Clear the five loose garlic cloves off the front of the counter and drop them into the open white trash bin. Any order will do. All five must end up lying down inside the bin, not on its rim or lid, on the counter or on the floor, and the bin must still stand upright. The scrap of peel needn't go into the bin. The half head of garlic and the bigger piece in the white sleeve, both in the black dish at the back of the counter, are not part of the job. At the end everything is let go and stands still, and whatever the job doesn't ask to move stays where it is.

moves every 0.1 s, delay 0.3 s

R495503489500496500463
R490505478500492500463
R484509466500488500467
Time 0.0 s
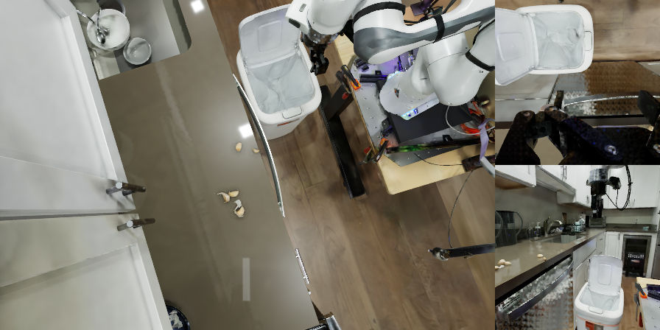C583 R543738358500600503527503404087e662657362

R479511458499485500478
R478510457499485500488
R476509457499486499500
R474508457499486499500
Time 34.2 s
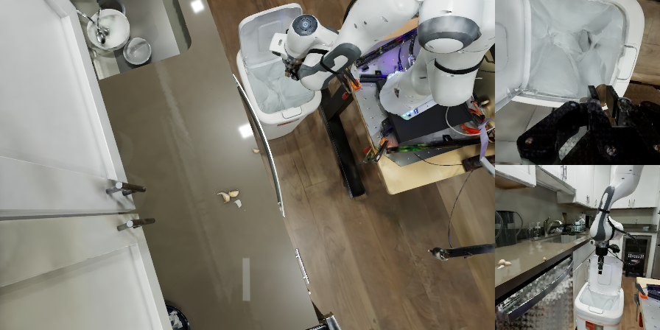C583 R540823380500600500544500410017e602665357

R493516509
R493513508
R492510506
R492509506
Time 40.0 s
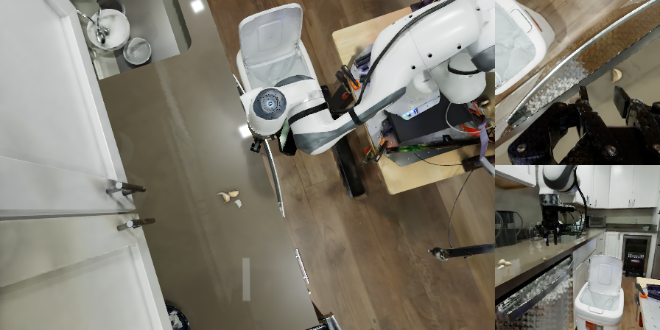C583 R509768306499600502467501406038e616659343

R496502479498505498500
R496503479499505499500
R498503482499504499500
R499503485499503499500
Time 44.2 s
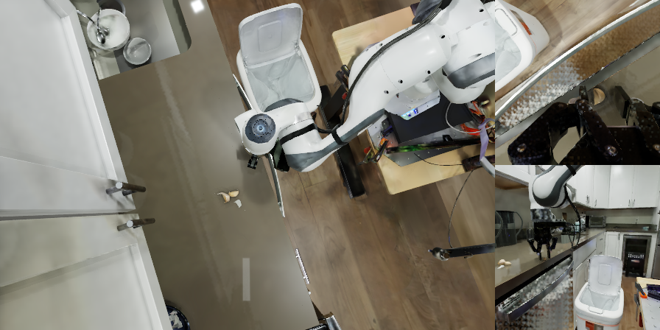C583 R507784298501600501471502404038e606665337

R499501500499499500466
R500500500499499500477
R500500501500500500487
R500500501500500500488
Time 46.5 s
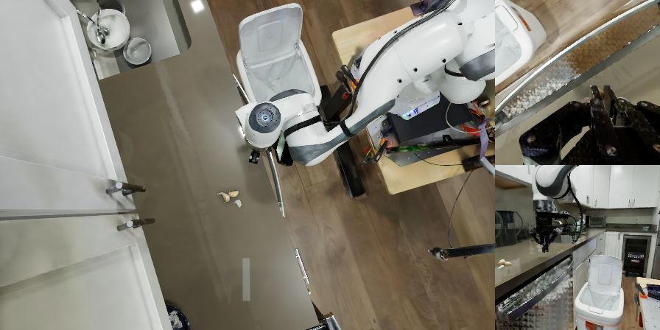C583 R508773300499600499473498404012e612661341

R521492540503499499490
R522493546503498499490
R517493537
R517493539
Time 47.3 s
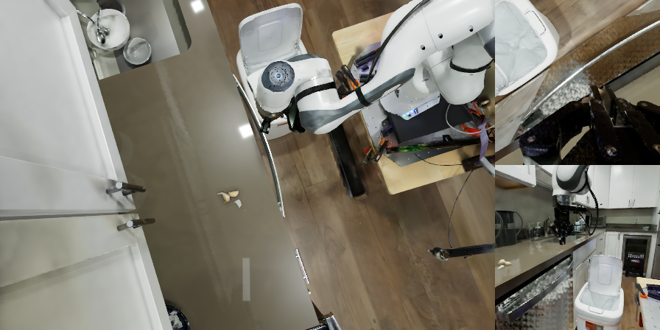C583 R516768321501600499473499404012e624656350

R515505538
R516509543
R512506534
R512510534
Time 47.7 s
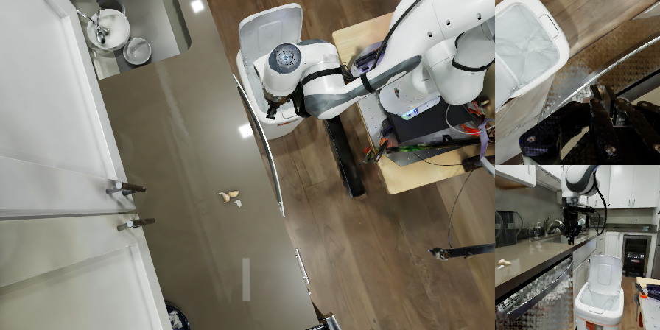C583 R521769332502600499473499404012e628655353

R512514533
R513519537
R510514530
R509517530
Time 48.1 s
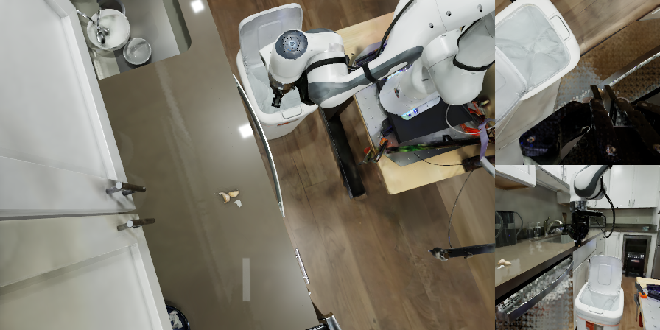C583 R525774342501600499473499404011e631655355

R508520529
R509526532
R506521526
R505526526
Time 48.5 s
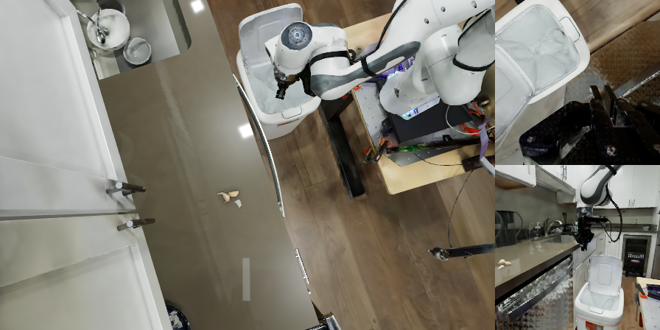C583 R529780350501600499473499404011e632655356

R504530525502498501490
R504536528
R502528522
R502531521
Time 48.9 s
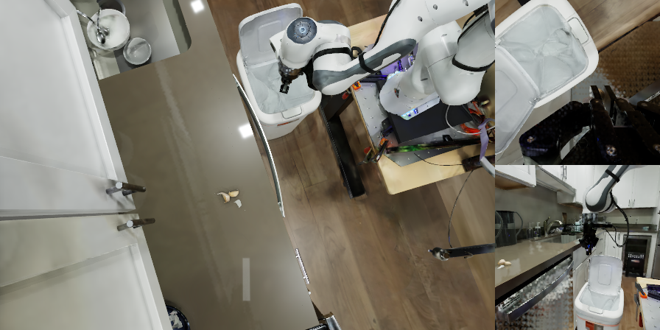C583 R533789357500600499474499404011e630655357

R500533520
R501539522
R500531519
R500533520
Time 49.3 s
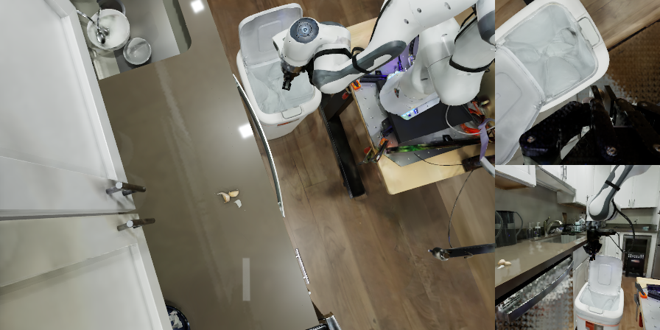C583 R535798363500600500475500403011e624656356

R499535521
R500540523
R499531520
R500534519
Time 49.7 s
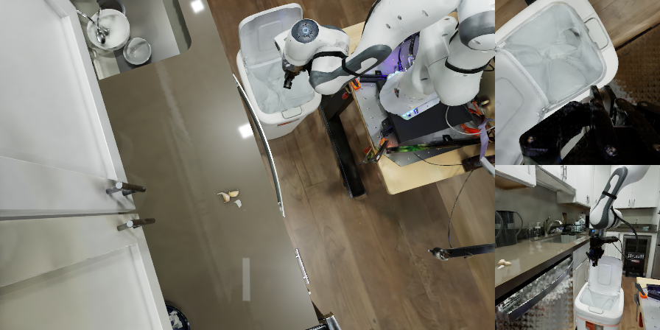C583 R537807367500600500475500403011e617658355

R499536518
R498538519
R497532516501498500490
R496530515
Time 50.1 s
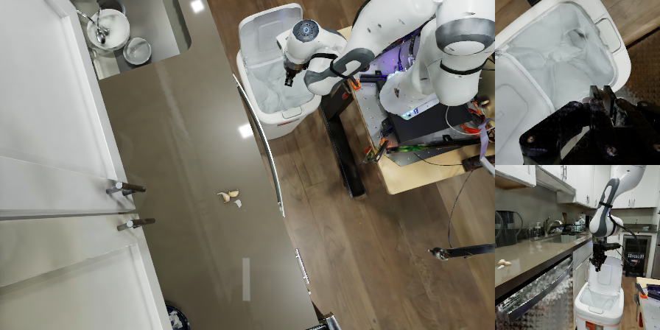C583 R540818373500600500474500403011e607662354

R493526513
R491523511
R491520510
R490517509
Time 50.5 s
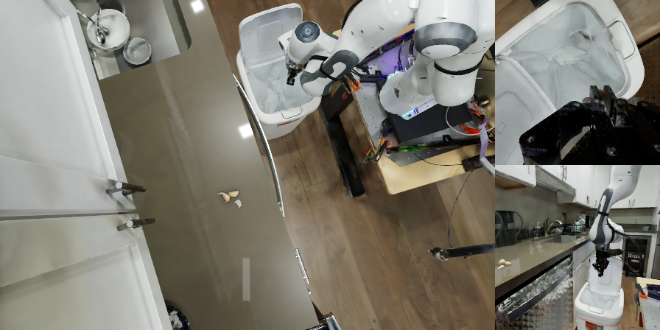C583 R542826377500600501475501403011e600666355

R490515507
R490513506
R490512505
R490511505
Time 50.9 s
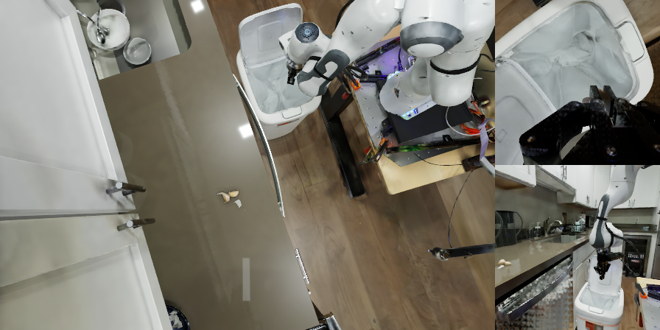C583 R543832380500600501475501403011e595669357

R490511505
R490509504499500500533
R490506503499500500533
R489504502499500501531
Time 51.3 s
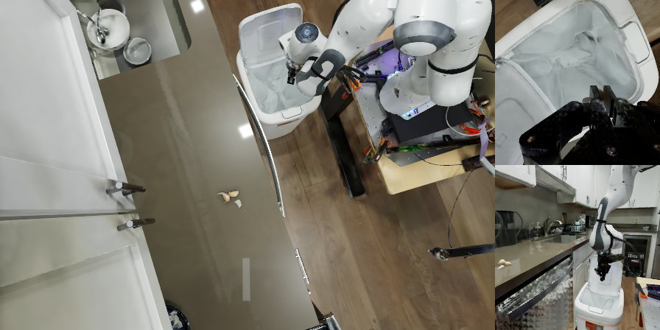C583 R544835381501600501476501403011e592671358

R489503501499500501521
R489502501500500501512
R489502501
R491502501
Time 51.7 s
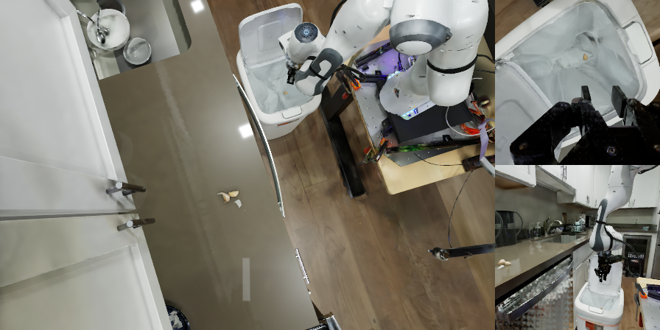C583 R544836382501600500475500403042e591672359

R494502500
R497502500
hold
hold
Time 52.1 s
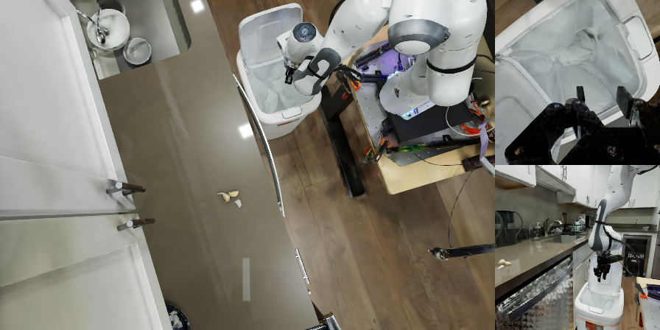C583 R541836382500600501475500403044e590673360

hold
R501498499
R501498499
R501498499
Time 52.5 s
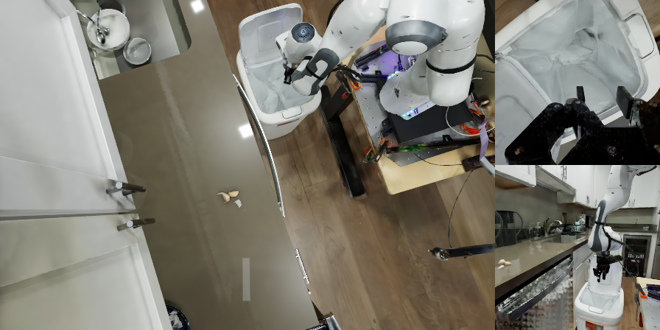C583 R541837382500600501476501403044e589674360

R501498499
R501498499
R501498500
R502498500
R502498501
R502498501
R502498501
R502498501
R502498500
R502499500
R501499499
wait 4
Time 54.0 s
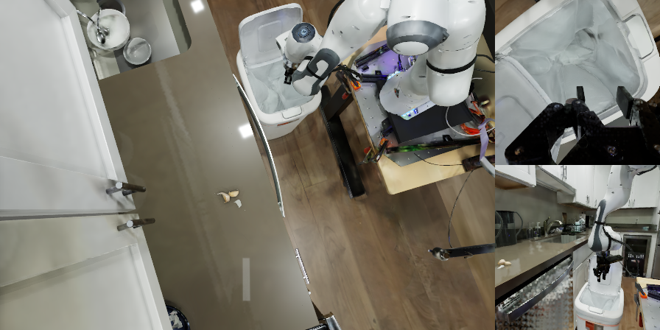C583 R541836382500600501475501403044e590673359

R498490495500499500485
R496479491500498500485
R493462483499496500489
R491449476499495500500
R490437471500496500500
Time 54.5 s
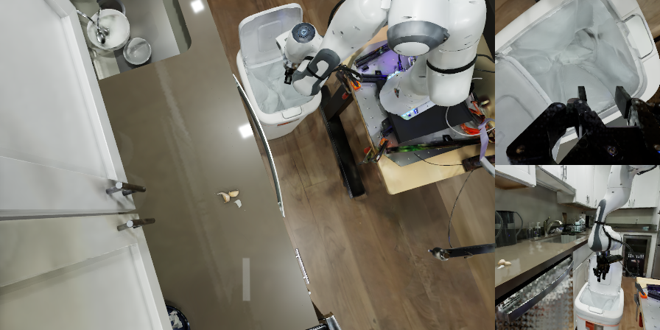C583 R541836382500600501476501403036e591672359

R490430468500496500500
R491427467500496500500
R492426468500497500500
R491427470500497500500
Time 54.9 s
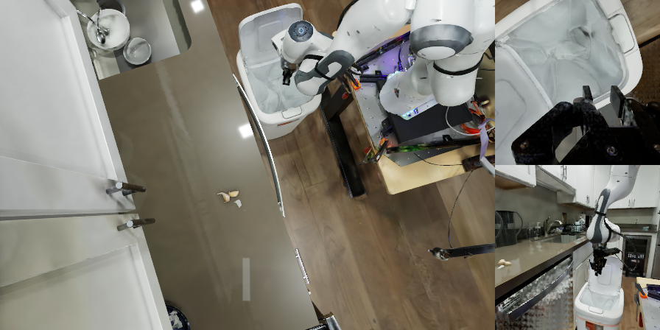C583 R537823376500600500482500402029e601666354

R490428471500497500500
R486431468501497501500
R481433465502497501500
R477440459503497501500
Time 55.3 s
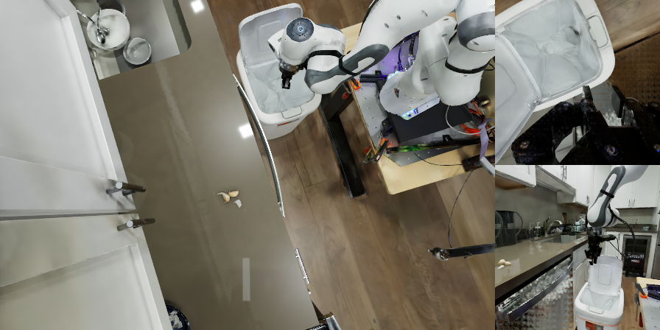C583 R534799364501600499488499401029e621657356

R474445454503496500500
R473458455503497500500
R472469458504497500500
R473477461504498499500
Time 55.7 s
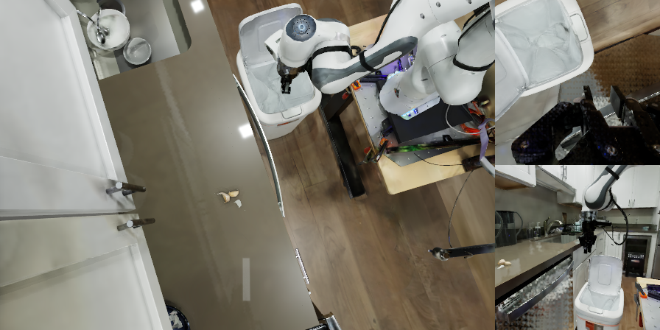C583 R530782353500600497493497400029e632655357

R478487474503500499500
R476492473503500499500
R474496469503500499500
R471496461
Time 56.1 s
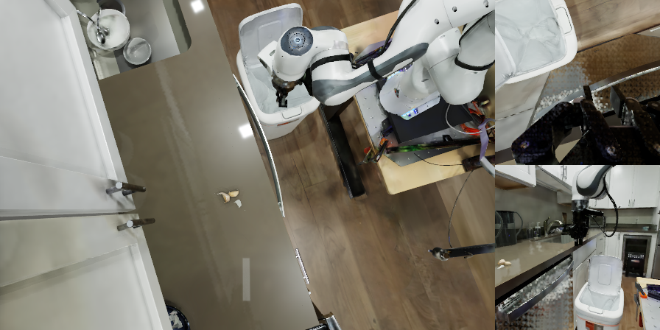C583 R525770338499600498499498400029e633655356

R474498467
R473501465502500499500
R472503463
R470504458502499499500
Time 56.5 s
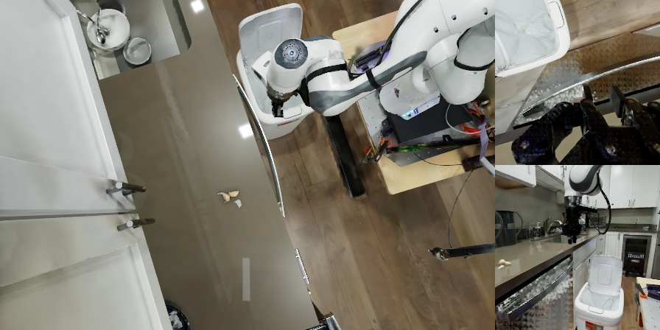C583 R520767329499600499501499400029e630655353

R474505466
R473506464
R472507462502500498500
R470507456501500498500
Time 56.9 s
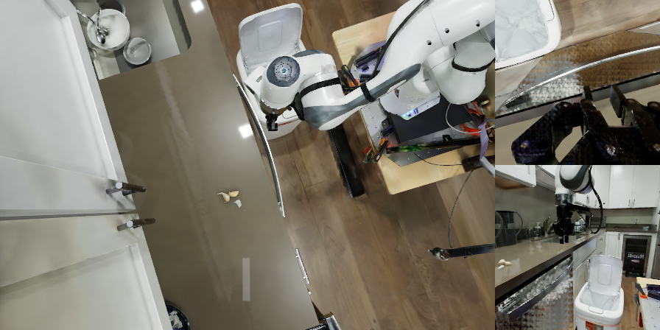C583 R516767321499600499504499400029e625656350

R474507464
R473508462501500499500
R472508461502500499500
R470508455502499499500
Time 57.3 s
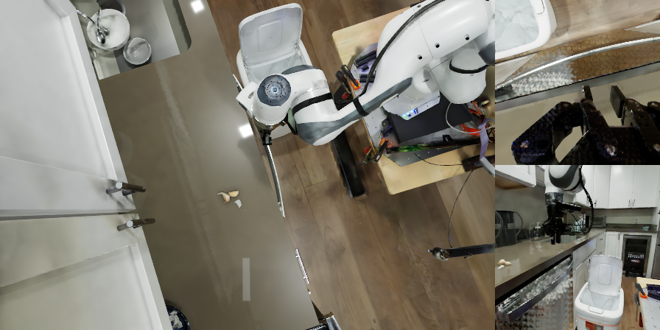C583 R512767310499600499506499400029e619658346

R474508463
R473509461
R472510460501500499500
R470509455
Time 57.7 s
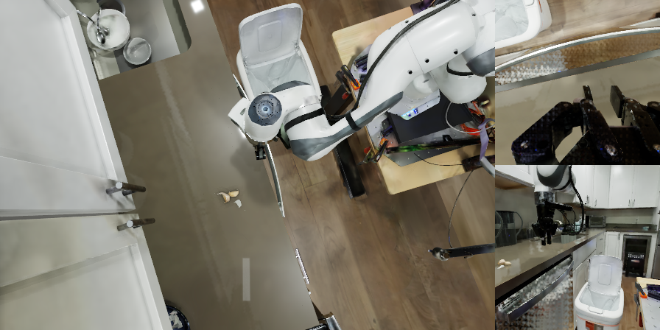C583 R507767300499600499510499400029e613661341

R475509463
R474510460501500499500
R473510458
R471510455501500499500
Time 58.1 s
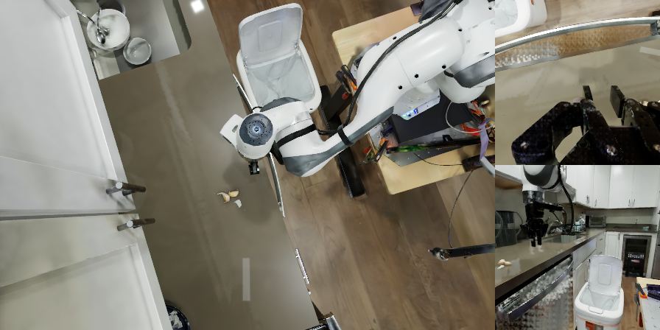C583 R501767288499600500512500401029e607665336

R474510462
R476511465500501499500
R477511470
R479510473500501499500
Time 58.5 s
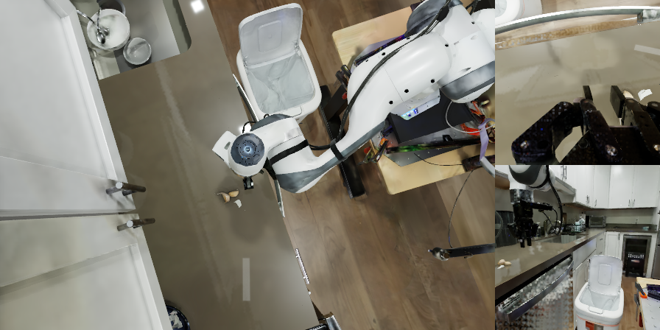C583 R497767280499600500515500401029e602668332

R481510475
R483510478
R485510480
R486510482
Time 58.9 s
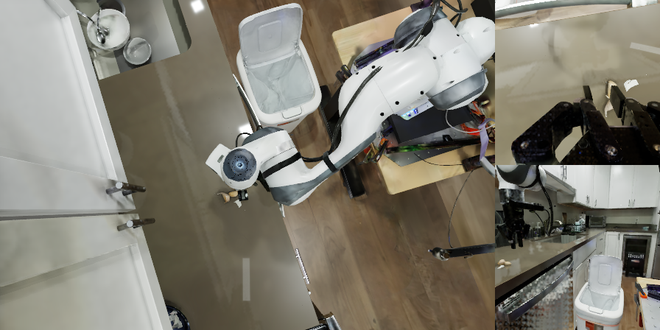C583 R493768272499600500517500401029e597673327

R487510484
R487510484
R488510485
R489510487
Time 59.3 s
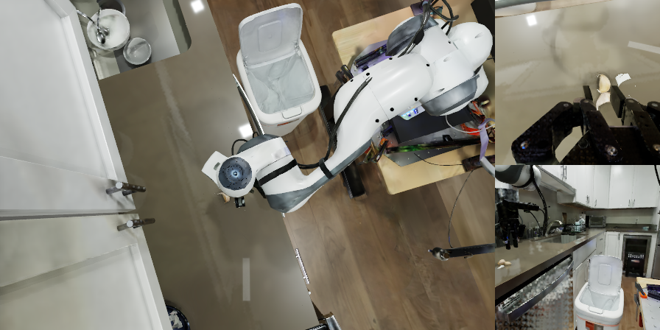C583 R491768268499600500517500402029e595676325

R490510490
R492510492
R493509494
R493509494
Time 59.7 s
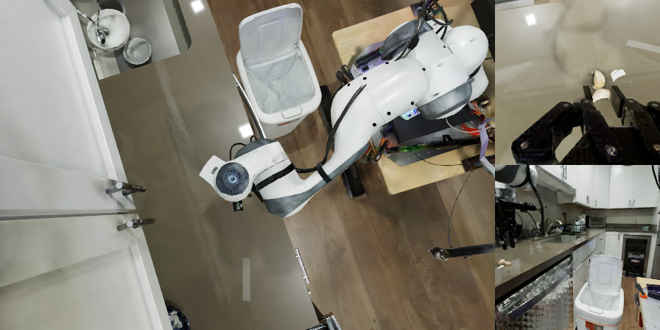C583 R490768265499600500518500402029e594677324

R493509494
R494509495
R495507497
R496504500
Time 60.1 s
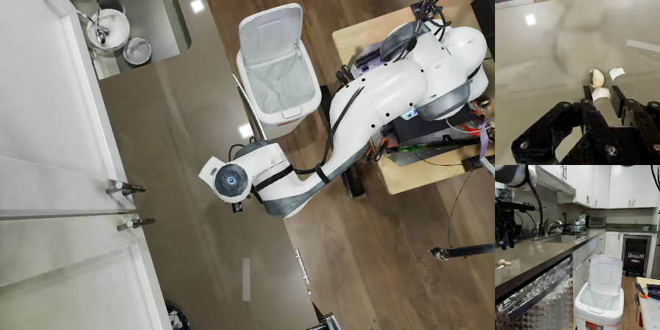C583 R490768265499600500517500401029e593678323

R497500501
R499498502
R501497502
R502498501
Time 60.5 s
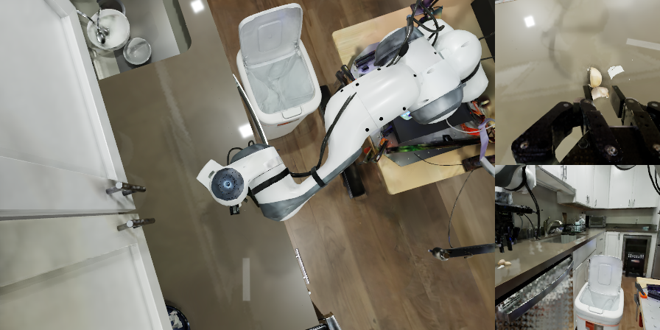C583 R488771264500600500515500401029e591681322

R503499501
R502499501
R502499502
R502499502
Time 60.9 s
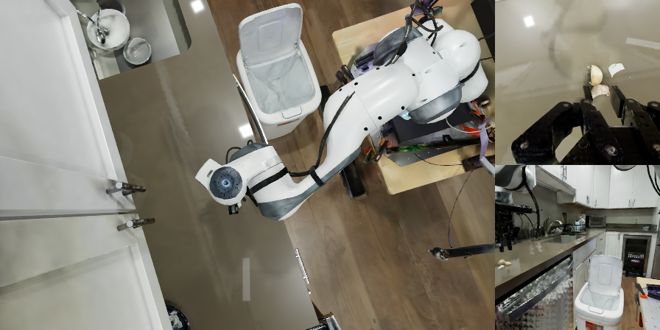C583 R487770264500600500514500401029e590681323

R502499502
R502499502
R502511501
R502521501
R502528500
R499530498
R497526497
R495523496
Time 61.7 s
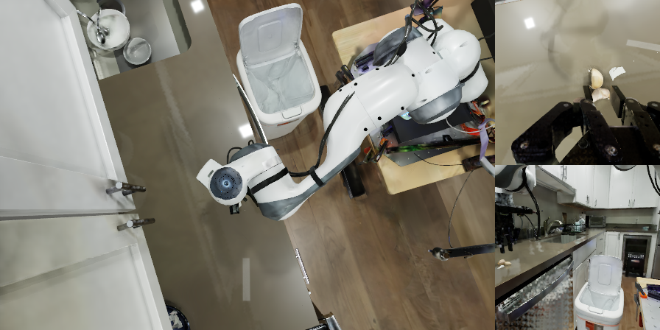C583 R489773264502600500514500401029e590681322

R495519496
R494517496
R494516496
R494516497
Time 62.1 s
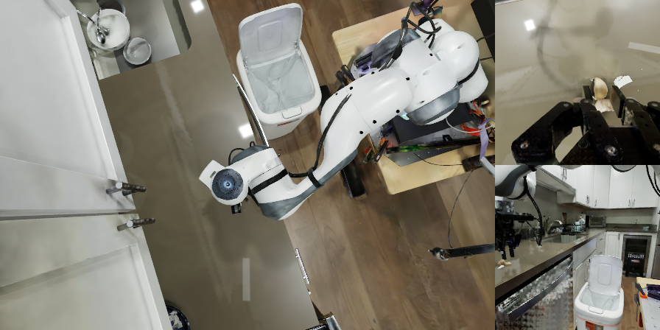C583 R490779264502600501515500401029e590682322

R494514497
R495513497
R495511497
R494510496
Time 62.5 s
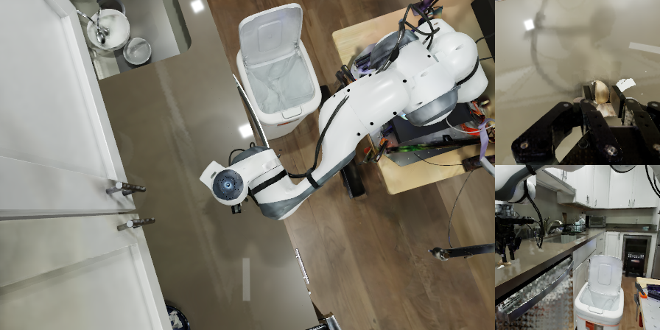C583 R490782264502600501515500401029e589683322

R494509496
R494508496
R494507496
R494507497
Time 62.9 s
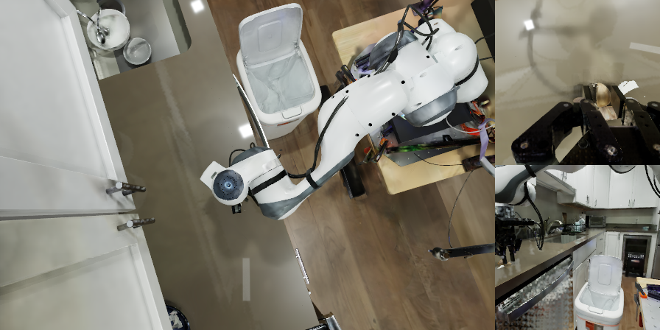C583 R490783264502600501515500401029e589683322

R494507497
R495507497500499502470
R497505498500499501470
R499502499500499501475
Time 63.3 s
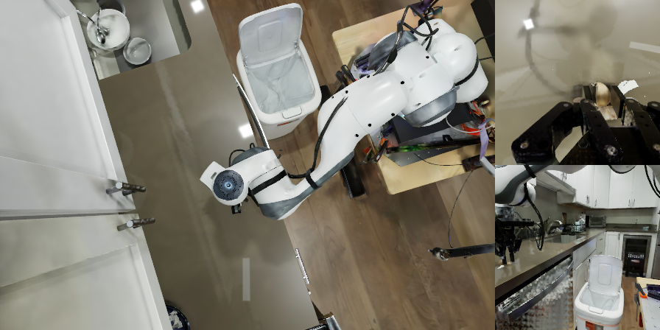C583 R489784264501600500515500401029e589683321

R499500499500499500485
R500500500500499500485
R500500500500500500485
hold
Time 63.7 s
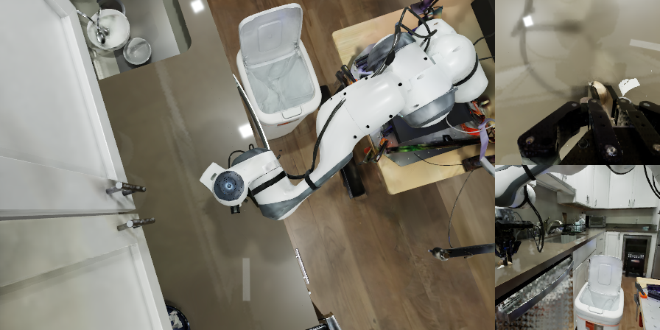C583 R488785263500600500515500401015e588684321

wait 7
R500488501
R500476501
R503459508
R508445517
R515449530
R521458541
R526472549
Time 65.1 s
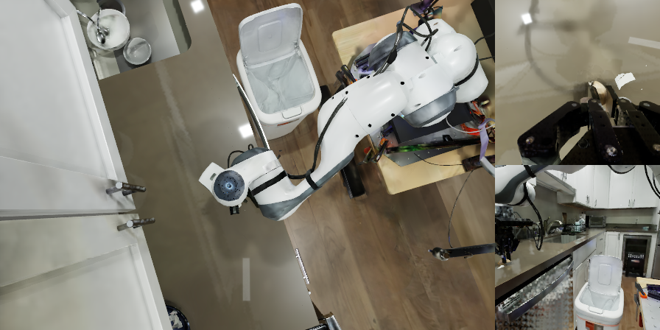C583 R487781263499600499515500401015e589682322

R525484542
R527489543
R527492544500500498490
R528492548
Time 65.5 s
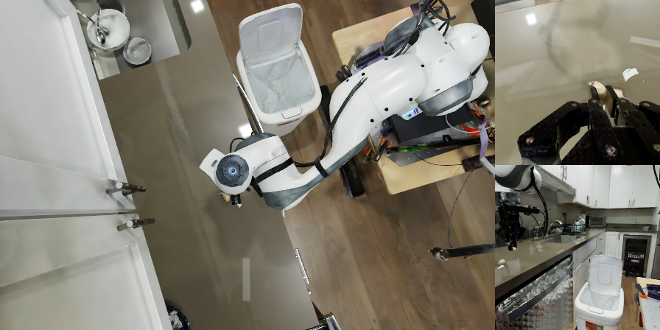C583 R490769273499600500514500401015e595675327

R523493539
R524493541499500500490
R525494542
R527495546499500501490
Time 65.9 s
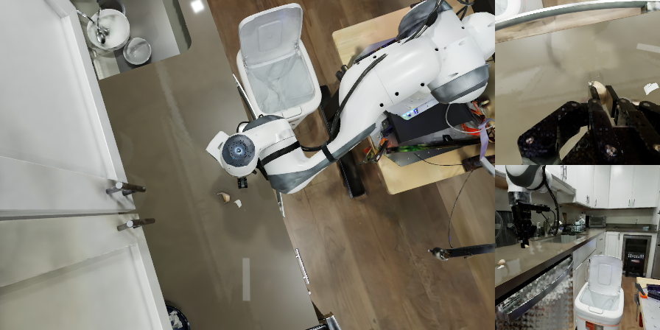C583 R495768285501600501513501401015e601669332

R523494538
R524494539
R525494541500500500490
R526495546
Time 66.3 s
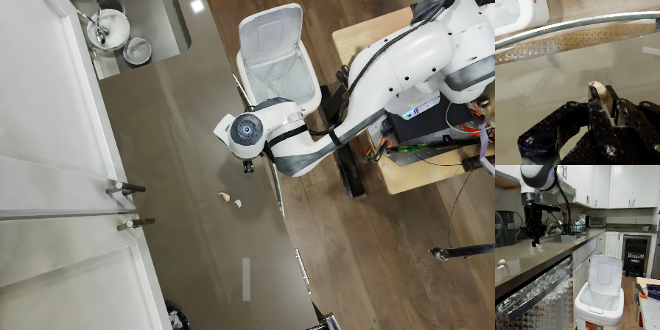C583 R499768294501600501512501401015e605665337

R522495538
R522495539
R523495541499500501490
R525496546
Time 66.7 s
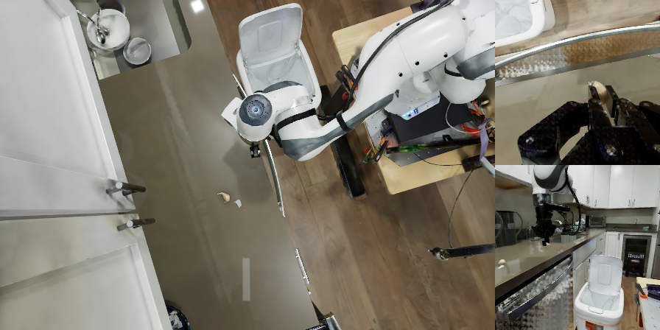C583 R505768307501600501510501401015e612661342

R521496537
R522496538
R523497539499500501490
R524499544
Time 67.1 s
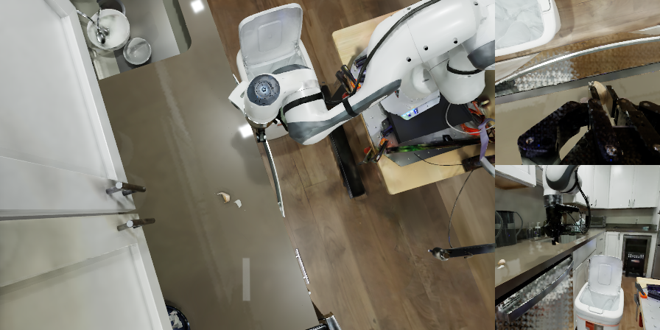C583 R509768316501600501509501400015e617659346

R520499537
R521501537
R521504538500500502490
R523507542
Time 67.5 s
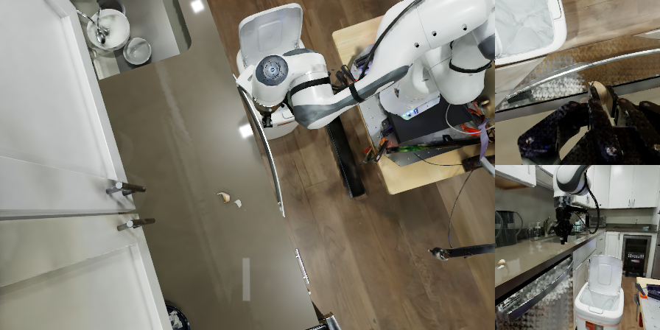C583 R514769327502600501508501400015e622657349

R519505534
R520509534
R520512535499500501490
R521517539
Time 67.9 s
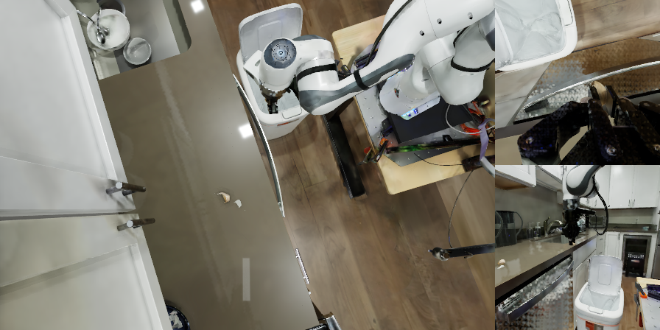C583 R519772339501600501507501400015e626656353

R517513532
R516516531
R516520529500500502490
R517525532
